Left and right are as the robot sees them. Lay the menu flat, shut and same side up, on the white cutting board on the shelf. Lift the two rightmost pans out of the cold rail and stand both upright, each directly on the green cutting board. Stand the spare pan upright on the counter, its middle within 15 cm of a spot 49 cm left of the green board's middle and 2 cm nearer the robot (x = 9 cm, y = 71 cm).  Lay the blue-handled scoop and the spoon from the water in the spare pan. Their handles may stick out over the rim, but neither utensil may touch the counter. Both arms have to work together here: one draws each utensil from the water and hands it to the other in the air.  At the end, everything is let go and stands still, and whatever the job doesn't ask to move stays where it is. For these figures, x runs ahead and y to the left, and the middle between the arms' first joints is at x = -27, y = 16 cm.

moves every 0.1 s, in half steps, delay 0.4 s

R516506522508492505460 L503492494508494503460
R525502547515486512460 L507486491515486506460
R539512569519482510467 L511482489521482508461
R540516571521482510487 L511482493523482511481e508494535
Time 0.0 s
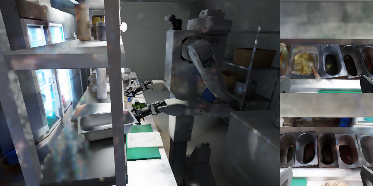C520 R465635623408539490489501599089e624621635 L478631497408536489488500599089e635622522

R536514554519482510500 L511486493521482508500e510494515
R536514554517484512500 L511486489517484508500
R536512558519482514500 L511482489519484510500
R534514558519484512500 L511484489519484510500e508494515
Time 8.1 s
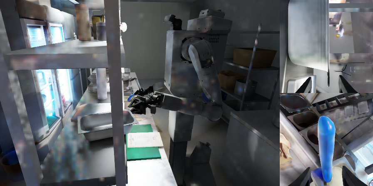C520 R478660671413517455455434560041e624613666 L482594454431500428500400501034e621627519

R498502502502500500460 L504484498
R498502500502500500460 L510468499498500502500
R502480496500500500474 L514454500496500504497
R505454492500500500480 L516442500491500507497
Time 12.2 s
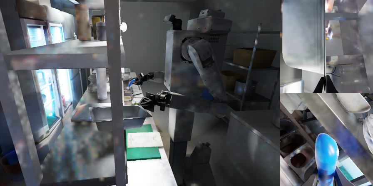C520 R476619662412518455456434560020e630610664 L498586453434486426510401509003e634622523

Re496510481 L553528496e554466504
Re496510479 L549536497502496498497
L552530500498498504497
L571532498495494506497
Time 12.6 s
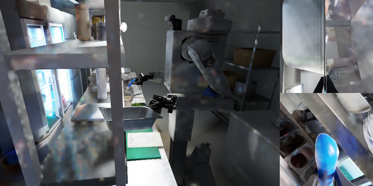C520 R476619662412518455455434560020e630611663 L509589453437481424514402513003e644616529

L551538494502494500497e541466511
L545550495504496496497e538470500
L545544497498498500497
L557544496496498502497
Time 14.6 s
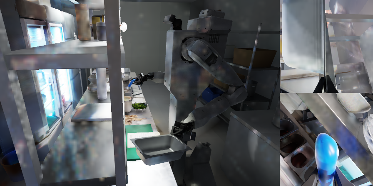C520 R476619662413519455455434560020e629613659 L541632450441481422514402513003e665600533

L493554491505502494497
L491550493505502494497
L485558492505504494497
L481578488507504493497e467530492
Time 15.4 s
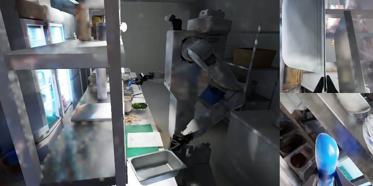C520 R476619662413518455455434560020e628614658 L538655447436490424508401507003e659606526

R505510468504496504490 L487554491505502494497
R506510466506496505490 L487546493504504496497
R507516454507494507490 L487558493502504496497
R509520439507492507490 L485578490505502492497
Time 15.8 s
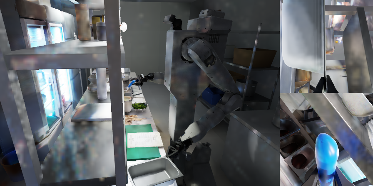C520 R476620657413518453455431557020e629614656 L535667446434494425505400504003e654610525

R509514459502496504490 L489554493505500494497e470520499
R506512460503496506490 L490536495e473516503
R508516449509494509490 L494536497
R509522439507492507490 L498548496502500498497
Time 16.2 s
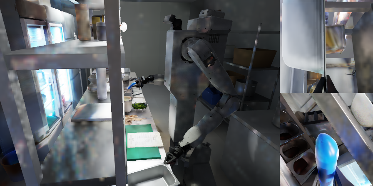C520 R477623649415516451456426551020e630614652 L533678445432497427501400502003e649614522

R511522439505494507490 L502540496
R509522441507494509490 L502524496
R508524445507494507490 L502516496
R509524441505492507490 L500518496
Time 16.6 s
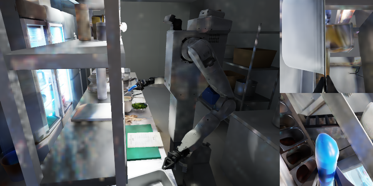C520 R479626638416515447458421545020e631615647 L530686444431499428500400501003e643617522

R509526439507494509490 L500520496
R506522444505494509490 L502520496
R507524438503494506490e504498496 L502512496
R507524438505494509490e503498508 L500506496
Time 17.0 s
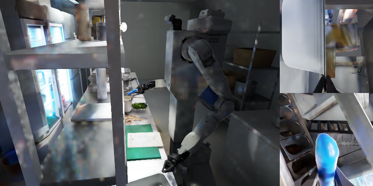C520 R481631626419513443460417539020e632616641 L531691444430499428500400501003e641619521

R508526447509492507490 L502506496
R510528449507494507490 L502506498502498500540
R509528441505494509490 L504506498502498500540
R507524440503494508490e494502513 L504514498506498497535
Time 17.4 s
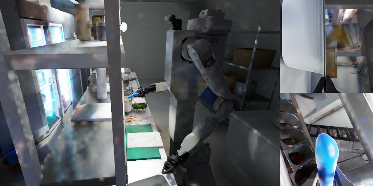C520 R482635613420510440464413534020e633616636 L531693444430499428500400501003e639619521

R507524438505494509490e491502523 L508516501507498495515
R506528444509492509490 L510514501
R503526454507494507490 L508508503
R504524442505494509490 L519508514
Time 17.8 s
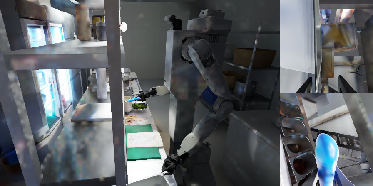C520 R484641601423508437468409527020e633616635 L530691444430497428502400503038e639620521

R505522434505494511490e486508500 L531508528
R504524442505496509490e485508506 L537508530
R506526444505494509490 L536504536502500498495
R504528448507494509490 L532496538502500498495
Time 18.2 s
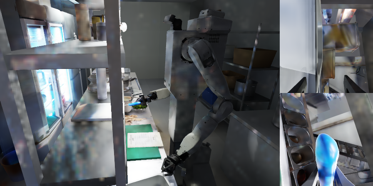C520 R486646589426507433472406521020e631617637 L529691444430498428501400502047e639619521

R502526448507496509490 L527490533
R504520444505494509490 L515482546502510498500
R502522444505496509490 L503472561502518496500
R502524442505496511490 L501466564502522496500
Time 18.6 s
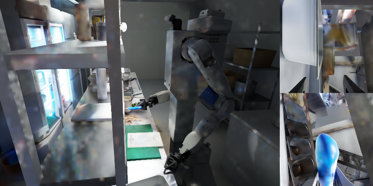C520 R488651576429504430477404517020e629618636 L535690448430498428501400501044e644617524

R505524438505494511490 L497470562502526496500e549466475
R505526436505494511490 L491476563500528496500
R500524446505496511490 L488480555500526496500
R497512470e482508502 L486482555502526496500
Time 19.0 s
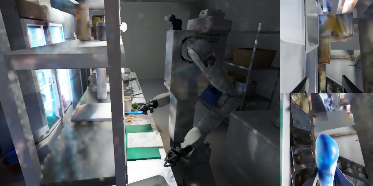C520 R489656565432503427483402512020e626620634 L536685459425499434501400500042e651612526

R495500493e491504507 L481482562502530496500
R496496504 L484482555500526496500
R497500506 L486484553500524496500e518484482
R497500506 L483484561500528496500e516486482
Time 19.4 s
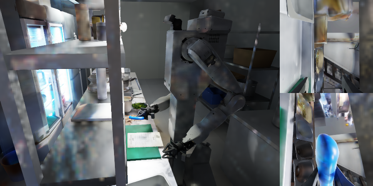C520 R491661553435501424489401508020e622622632 L533680471414501449499400500042e658607521

R497500506 L483486559502526496500
R498500504 L484486557502526496500
L481484558501528494500
L484484553498526496500
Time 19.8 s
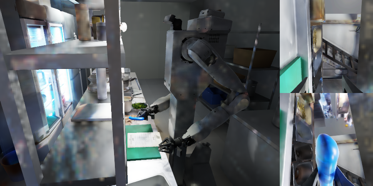C520 R491661552436501424489401508020e621622632 L528675483406502467498400500042e662604515

L482482556500526498500
L481484562500528496500
L484486555500526496500
L482482552498526498500
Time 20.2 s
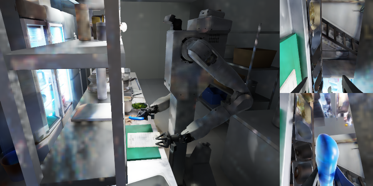C520 R491661552435501424490401508020e621622632 L524671495401504486496400500042e663602509

L477482560498528496500
L478482556500526496500
L476478554500526498500
L477482560498528498500
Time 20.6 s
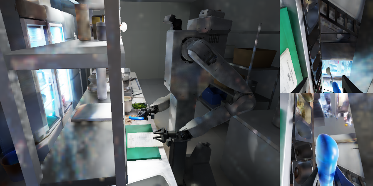C520 R491661552435501424490401508020e621622632 L521668507400506504494400501042e663601502

L480484554498526498500
L478480552498526498500
L478482554498526498500
L480482552498524498500
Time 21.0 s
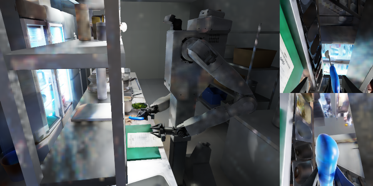C520 R491661552435501424490401508020e621622632 L516664518403508523492400502042e660602495

L485490529498514498500
L489492523500512500500
L491496527500512498500
L493498529498512498500
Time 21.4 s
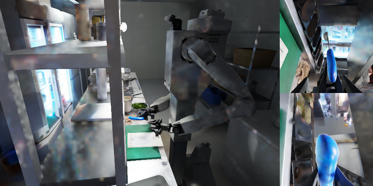C520 R491661552435501424490401508020e621622632 L512660530409510541491401504042e656603488

L492496521498510498500e482506480
L492494515498508498500e482504480
L494496513500508498500
L494498513500506500500
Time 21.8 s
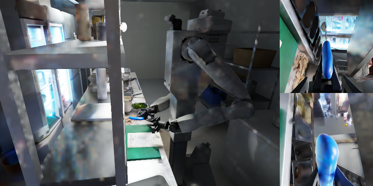C520 R491661552435501424490401508020e621622632 L510658535413511549491401505042e652605485

L496500516500506498500
L496500516500506498500
L497500510
L498500504
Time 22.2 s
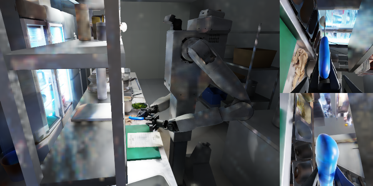C520 R491661552435501424490401508020e621622632 L508657539416511554491401507042e649606482

hold
L502506502
L502506502
L502504502
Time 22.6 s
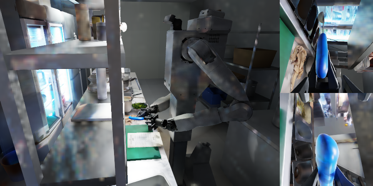C520 R491661552435501424490401508020e621622632 L508656541418511556491401507042e648606481

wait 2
L484506516
L468512533
L455512541
L449506543
L459504530
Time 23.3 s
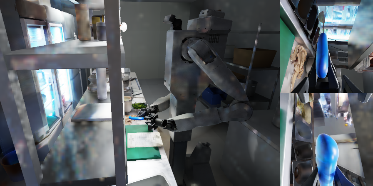C520 R491661552435501424490401508020e621622632 L508657541418512556491401507042e647607482

L468502519
L481500508
L492502503
L498504500498500500460
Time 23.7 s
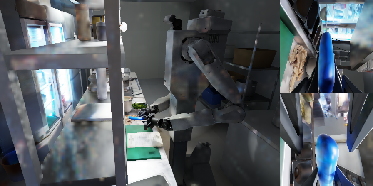C520 R491661552435501424490401508020e621622632 L501659549419512557490401507042e641613487

L498504500498500500460
L500502500500500500474
L500502500500500500482
L500502500500500500482
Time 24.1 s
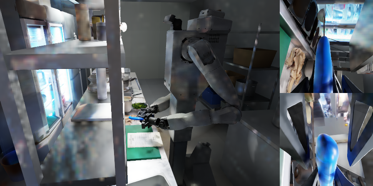C520 R491661552435501424490401508020e621622632 L497659551419511557491401507034e638615489

L500502500500500500482
R500498500500500500525
R502498502500500500525
R504498502500500500521
R504504502 L498494502
R513504513 L498492502
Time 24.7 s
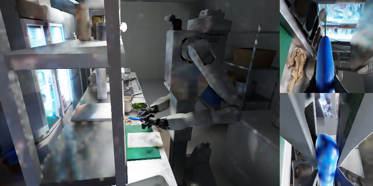C520 R491661552435501424490401508022e621622632 L497660551419512557491401507019e638615489

R521504524 L498494502
R537504544 L511492473500496502490
R550510554 L522490444500492500490
R540514537 L521490454502494500490
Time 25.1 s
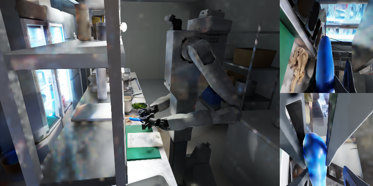C520 R490659552435500424491401508044e621622633 L497661551419513557490401508019e639615489

R528514535501502490491 L529498455500492500490e536478498
R519508542500506486491 L530496447502488502490e542476505
R518502552497508488495 L531486435503484506490
R516508558498510482500e532478520 L541496436504482502490
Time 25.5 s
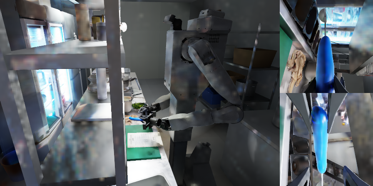C520 R496659561434499425492401508044e626619638 L499659546417511554491401507019e641613488

R514510560497512475500e534478516 L541498436504482502490
R509508565499512476500 L539496434502482502490
R503504563496514477500 L537498436502482502490
R502504555494514479500 L535496435502482504490
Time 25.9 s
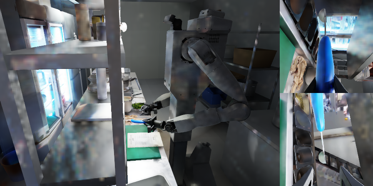C520 R498657570431502428486402511035e631616641 L504658534412509547492400505019e649608487

R502506553494516479500 L536496433502482504490
R500504552494516477500 L537500434502480502490
R500504552492516477500e520486500 L537502434502480502490
R500502552492516479500e516488504 L537504434502480500490
